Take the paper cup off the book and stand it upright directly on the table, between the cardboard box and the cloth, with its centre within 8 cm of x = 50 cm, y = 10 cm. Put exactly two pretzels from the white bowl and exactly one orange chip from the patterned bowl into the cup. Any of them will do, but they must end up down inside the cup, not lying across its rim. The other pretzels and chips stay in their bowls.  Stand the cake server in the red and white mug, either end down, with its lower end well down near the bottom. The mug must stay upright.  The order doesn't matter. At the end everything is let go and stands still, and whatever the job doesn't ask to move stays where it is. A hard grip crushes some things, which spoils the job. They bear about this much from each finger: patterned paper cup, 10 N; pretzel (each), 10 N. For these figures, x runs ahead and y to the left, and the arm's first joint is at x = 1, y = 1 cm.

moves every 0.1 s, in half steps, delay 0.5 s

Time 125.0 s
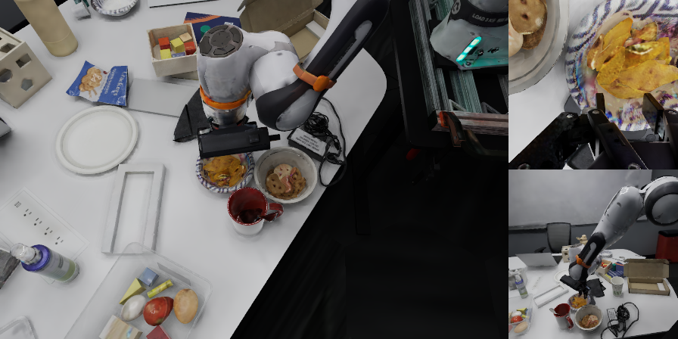C563 R484680356499600501401499489042e573542382

R498504494497524497500
R500504494497514497500
R502502496497508497500
R503502497497506497500
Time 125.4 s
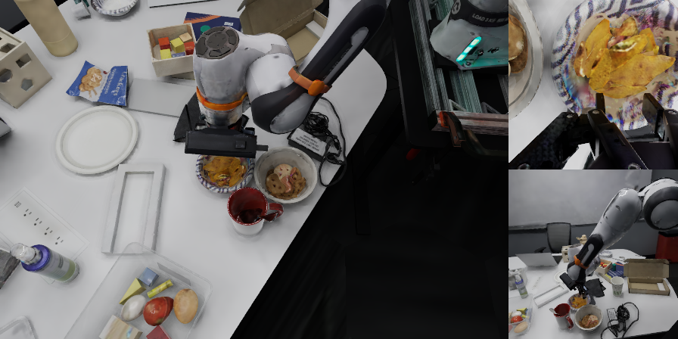C563 R482681356499600501401499513042e574544381

R503502497497504497500
R503500497
hold
hold
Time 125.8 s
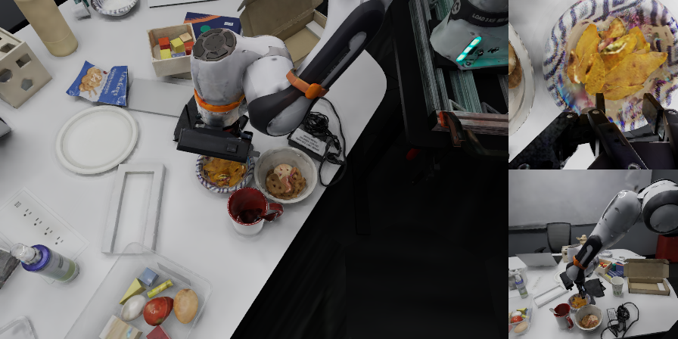C563 R481681356499600502403498524042e574546380

hold
hold
hold
R499500498500488500510
